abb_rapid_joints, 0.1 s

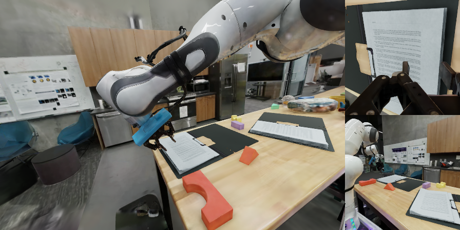R joints 20 35 23 -82 -35 87 60, 545 283 99, -7 -54 -84, 17 82 -54, 45. Camera 152 499 369, 81 -51 -30, -56 -82 -10
MoveAbsJ [20.2,35.3,22.6,-81.8,-35.0,87.5,60.3], vmax, fine, tool0;
g_MoveTo 45.2;

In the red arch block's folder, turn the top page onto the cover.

MoveAbsJ [24.3,45.4,20.6,-68.9,-38.2,80.7,56.7], vmax, fine, tool0;
g_MoveTo 45.4;
